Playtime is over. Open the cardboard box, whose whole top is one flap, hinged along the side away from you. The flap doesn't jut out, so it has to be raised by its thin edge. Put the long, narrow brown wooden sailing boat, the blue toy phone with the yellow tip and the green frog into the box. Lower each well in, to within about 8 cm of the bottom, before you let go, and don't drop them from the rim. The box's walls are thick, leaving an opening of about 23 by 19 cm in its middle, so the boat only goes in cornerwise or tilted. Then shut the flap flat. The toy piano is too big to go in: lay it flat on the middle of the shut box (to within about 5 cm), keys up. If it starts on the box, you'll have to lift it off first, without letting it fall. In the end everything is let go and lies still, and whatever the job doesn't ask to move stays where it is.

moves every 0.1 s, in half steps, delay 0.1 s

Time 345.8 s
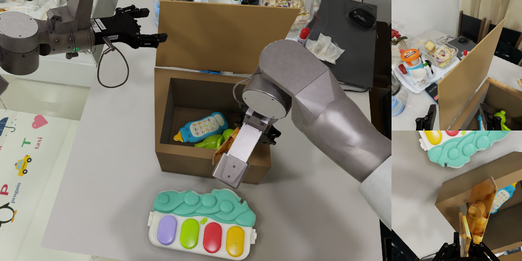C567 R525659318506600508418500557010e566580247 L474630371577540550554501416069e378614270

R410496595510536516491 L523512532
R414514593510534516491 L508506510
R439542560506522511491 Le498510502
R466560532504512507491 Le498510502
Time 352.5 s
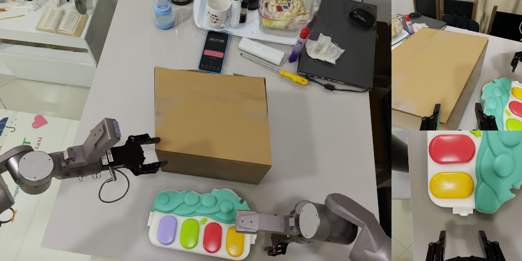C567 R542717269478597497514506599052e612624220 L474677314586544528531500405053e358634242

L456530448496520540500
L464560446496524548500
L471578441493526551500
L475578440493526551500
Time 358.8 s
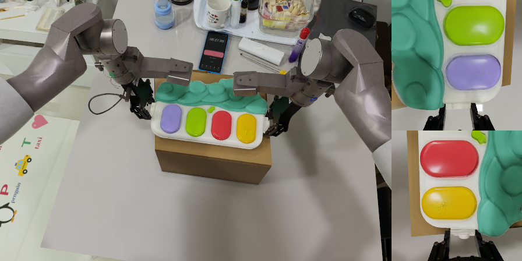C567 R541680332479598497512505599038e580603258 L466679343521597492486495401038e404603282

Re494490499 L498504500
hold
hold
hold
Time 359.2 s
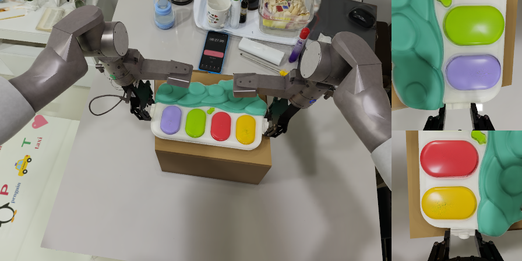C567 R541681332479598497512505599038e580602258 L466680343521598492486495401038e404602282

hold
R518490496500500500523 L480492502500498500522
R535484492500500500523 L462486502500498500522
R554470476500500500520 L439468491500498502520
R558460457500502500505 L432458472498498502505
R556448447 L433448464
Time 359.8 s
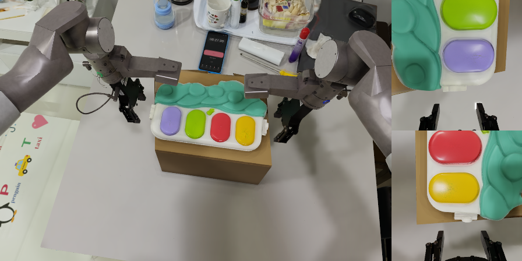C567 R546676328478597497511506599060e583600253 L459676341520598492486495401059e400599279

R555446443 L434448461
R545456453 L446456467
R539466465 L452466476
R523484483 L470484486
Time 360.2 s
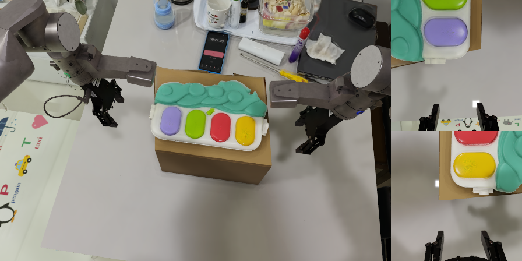C567 R555667318477597497511505599060e589593243 L448666335521598492486495401059e393592270

R513496495 L485496495
R506502499 L495504497
R504502499 L496504499
R504504499 L496504499
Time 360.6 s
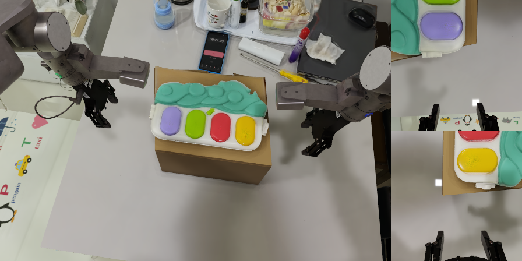C567 R557665317478597498511505599060e588591240 L446665333520598492487495401059e392589267

R504502499 L496502501
hold
hold
hold
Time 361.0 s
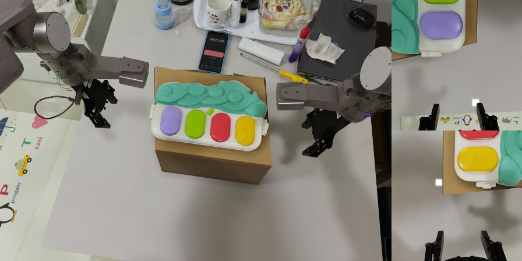C567 R557665317478598497512505599060e588590240 L446665333520598492487495401059e392589267

hold
hold
hold
hold
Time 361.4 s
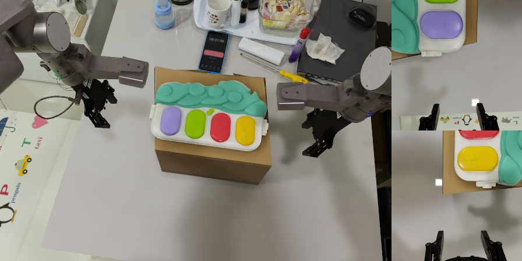C567 R557665317478598497512505599060e588590240 L446665333520598492487495401059e392589267

hold
hold
hold
hold
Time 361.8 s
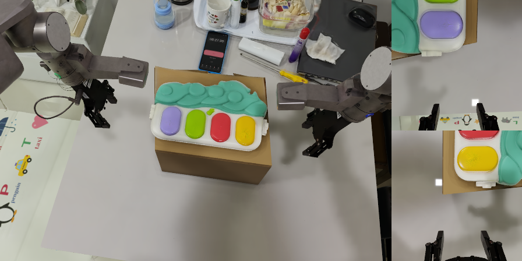C567 R557665317478598497512505599060e588590240 L445665333520598492487495401059e392589267

done
